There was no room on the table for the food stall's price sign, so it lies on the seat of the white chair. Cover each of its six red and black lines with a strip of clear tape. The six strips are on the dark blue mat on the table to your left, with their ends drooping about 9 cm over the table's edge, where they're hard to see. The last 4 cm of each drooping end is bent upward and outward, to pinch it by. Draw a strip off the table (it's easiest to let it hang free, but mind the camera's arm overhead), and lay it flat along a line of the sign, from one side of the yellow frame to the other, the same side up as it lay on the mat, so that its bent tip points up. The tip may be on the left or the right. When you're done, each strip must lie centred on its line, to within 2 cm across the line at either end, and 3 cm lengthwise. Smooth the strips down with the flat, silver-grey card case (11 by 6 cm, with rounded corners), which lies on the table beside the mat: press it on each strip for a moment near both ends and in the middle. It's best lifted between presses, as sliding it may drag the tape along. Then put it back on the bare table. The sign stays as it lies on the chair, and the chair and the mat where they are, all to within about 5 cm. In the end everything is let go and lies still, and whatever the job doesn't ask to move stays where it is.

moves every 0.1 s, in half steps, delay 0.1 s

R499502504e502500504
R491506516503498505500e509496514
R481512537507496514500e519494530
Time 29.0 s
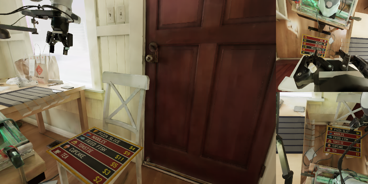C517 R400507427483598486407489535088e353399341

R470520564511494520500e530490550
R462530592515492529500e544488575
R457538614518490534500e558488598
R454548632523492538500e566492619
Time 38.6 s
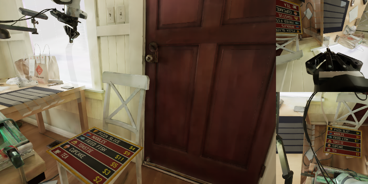C517 R383487501467587536419454536002e367398369

R496498489
R497496495
R497494497
R496494499
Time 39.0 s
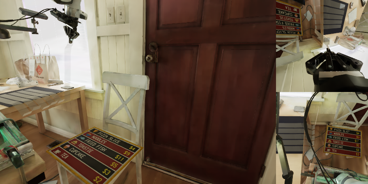C517 R383487500465587534419454537002e367398369

R496496499
hold
hold
hold
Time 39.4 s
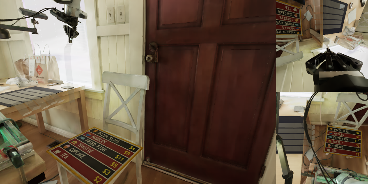C517 R383486500465587535419453536002e367398368

hold
hold
hold
hold
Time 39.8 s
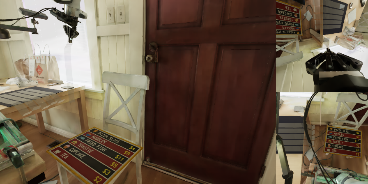C517 R383486500465587535419453536002e367398368

hold
hold
R503528508501502498498
R505558515500502497498
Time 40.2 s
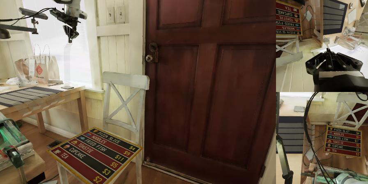C517 R382487500465587534420453537002e367398369

R507554517
R512572526500504494498
R514582533498506493498
R515594537499506492498
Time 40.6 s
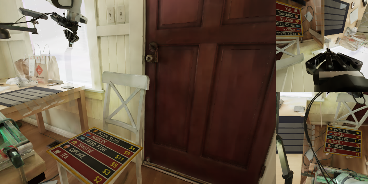C517 R383496500466588533420455539002e367399372

R512578535500504494498
R512582535500504494498
R514584536501506493498
R516592540499506492498
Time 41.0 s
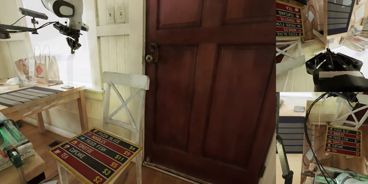C517 R384507502469589532420457542002e368401380

R512576535501504493498
R512582535501504493498
R515584537501504493498
R517594539499506492498
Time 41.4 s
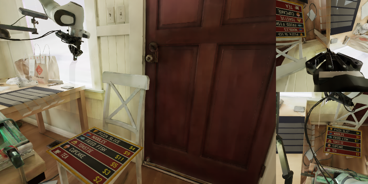C517 R386519504472591531420460544002e368403387

R515576534501504493498
R518580534501504493498
R525582532501504493498
R531592532499504492498
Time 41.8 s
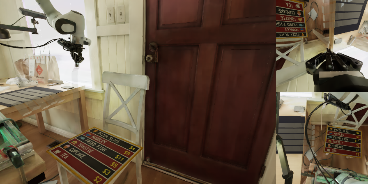C517 R387530505475592530420463547002e369407394

R526576531500502494498
R530578526500502494498
R537582522501502493498
R544590517501502493498
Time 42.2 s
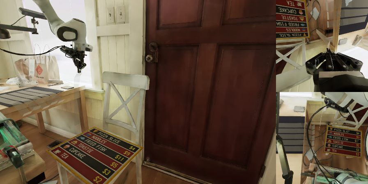C517 R391541506478593529420466549002e370411401

R538574517501502493498
R543576511500502494498
R546576508501502493498
R551582502501500493498
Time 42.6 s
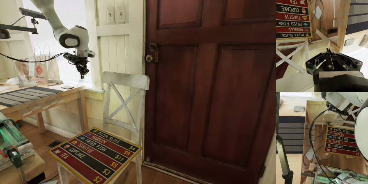C517 R396552504481594527419469550002e371415407

R543568506
R545568500
R551570496501500496498
R559576490501500493498
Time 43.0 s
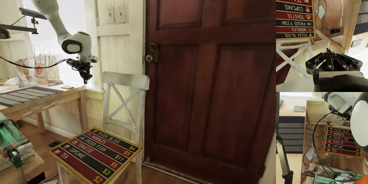C517 R402561500482595526419471550002e374419411

R549562495
R548566494
R549568492502500494498
R557574486502500494498
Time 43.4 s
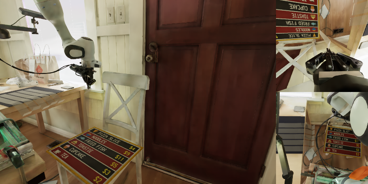C517 R409569496485596525418474551002e378423414

R549564492
R550566491501500496498
R553570491500500494498
R559576487501500493498
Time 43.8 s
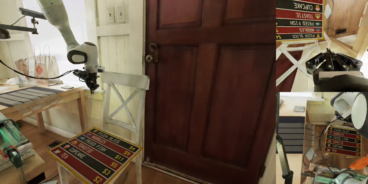C517 R416577491487596523417476551002e382427416

R546564493502500494498
R548568491502500494498
R552572489502500494498
R558578485501500493498
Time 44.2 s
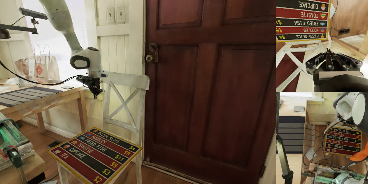C517 R423585487489597522417479551002e386433419

R548566491
R550570491
R552572489501500496498
R558578485501500493498
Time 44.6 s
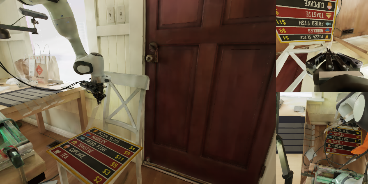C517 R430593482491597521416481551002e391438421

R549566489
R549570489
R550574488502500494498
R558580482501502493498
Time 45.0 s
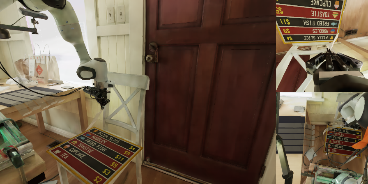C517 R437601477493598519416484551002e396445422

R547570488
R550572488
R552576486502500494498
R560582483501500493498
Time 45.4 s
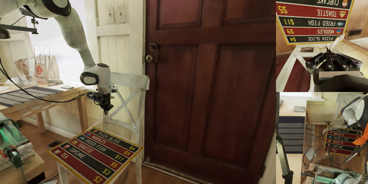C517 R444609473495598518415486552002e401452422

R549570487502500494498
R550574485502502494498
R554576483501502493498
R560582480501502493498
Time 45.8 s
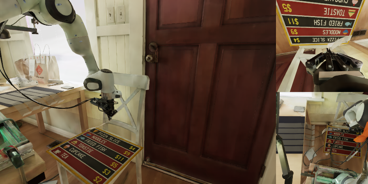C517 R451618468497599517415489552002e405459422

R549570487502500494498
R551574481501500493498
R557578478501500493498
R562584474499500492498
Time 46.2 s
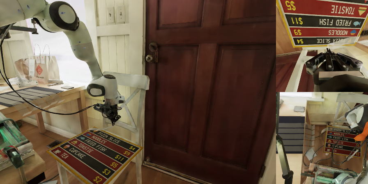C517 R458626464499599516415491552002e409467422

R552574479501500493498
R554576478501500493498
R558578476501500493498
R566584470499498492498
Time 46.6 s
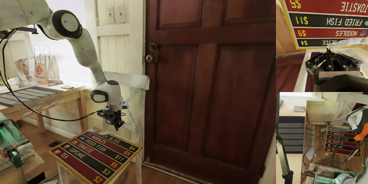C517 R465634460501599515415493552002e412476420

R552570477498498493498
R556568472500498494498
R560564470500498494498
R566562467
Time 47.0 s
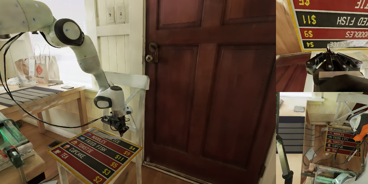C517 R473641455505599514415497552002e414484418

R574554458498498496498
R576548455
R569540460500498497498
R560534465500500500498
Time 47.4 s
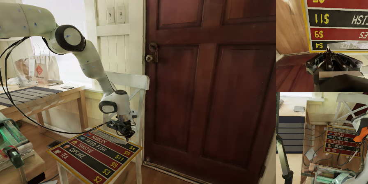C517 R485645448508599512415501552002e416490415

R549532471
R539530476502502501498
R531530479
R523530483
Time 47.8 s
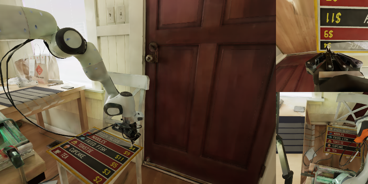C517 R492645444509599512415502553002e418494412

R513528488
R510526488
R510526488
R512526486500502503498
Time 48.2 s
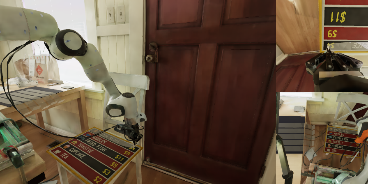C517 R495646442510599512416502554002e419496411

R512526484
R510526485e515526473
R505524488e514524475
R499524492
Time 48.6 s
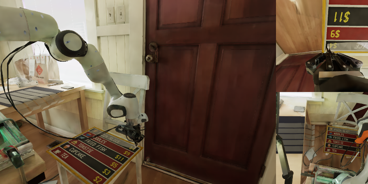C517 R497646440510599511415503553002e420497410

R495524496503504505498
R493522502505504504498
R492522503505504504498
R492522501502504504498
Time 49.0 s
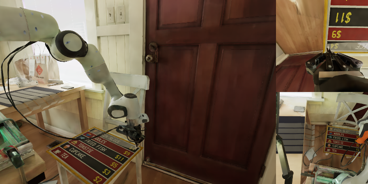C517 R497647440509599511415502553002e421497409

R496520499
R498514499
R499508502
hold
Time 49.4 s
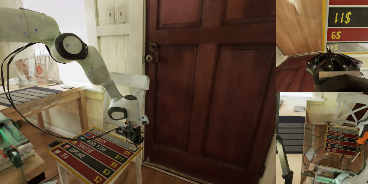C517 R497649440508599512416501555002e421499408

hold
hold
hold
hold
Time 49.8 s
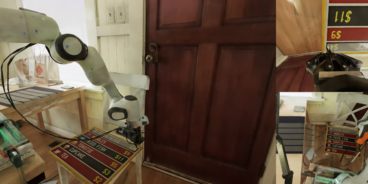C517 R497649440508599512416500555002e421500407

hold
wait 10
R498496496500500500538
R498494496500500500538
R498474496500500500535
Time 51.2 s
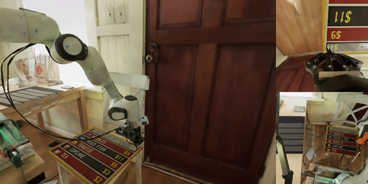C517 R497650440508599512416500555013e421499407

R497456495500500500526
R489426498501500498517
R477404502501498498508
R465400507
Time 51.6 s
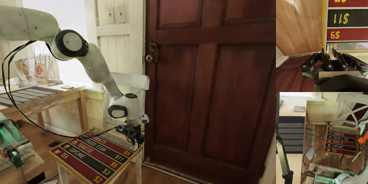C517 R497644439508599511417500555040e422492409

R455404509
R462432504
R472458499
R484478494
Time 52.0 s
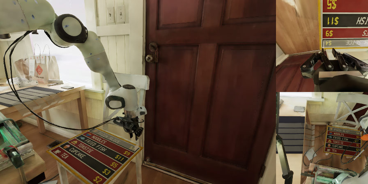C517 R492633441506599512416499555040e422481411

R494490495
R500492497
R503494500
R505494504
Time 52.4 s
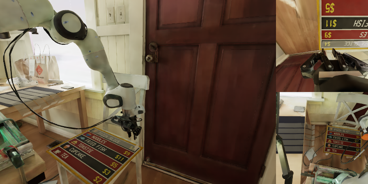C517 R491632440508599511416500554040e421478411

R505496504
R505498504
hold
hold
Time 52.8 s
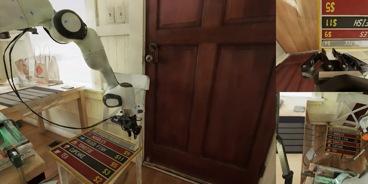C517 R491631440508599512416501554040e421477411

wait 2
R480498517503500505500e495492506
R415484561508498518500e477468523
R318460620515494537500e449430543
R207422675524490558500e415386564
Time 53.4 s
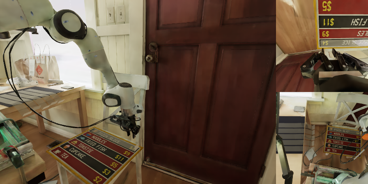C517 R483631447502599516416493554040e418474414

R257426639517490547500e424400553
R198390643521486555500e403376551
R289416579513490540500e434408527
R218384589519486554500e416388520
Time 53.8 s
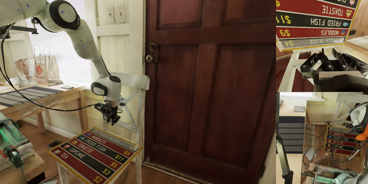C517 R440620473476593527419465547040e407462421

R301410552514490539500e442416508
R232376567520488550500e419398504
R310404539514492536500e442424500
R265378542519488543500e425412495
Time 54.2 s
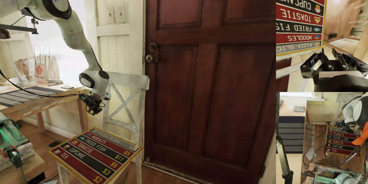C517 R404606485454582534427444538040e396449424

R264372534520488544500e421412490
R297384523518490537500e434424488
R378422506510494522500e455448488
R449454495504498511500
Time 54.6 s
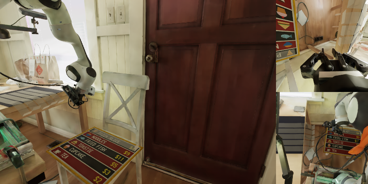C517 R371591491439570538436429528040e387440423

R491476495502500507500
R507486498502502507500
R508492499502502507500
R507492501500502506500
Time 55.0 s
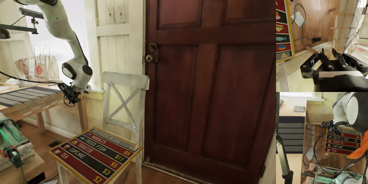C517 R370589490438569538437428528040e385437423

R506494502
R503496503
R499498504
R499498504
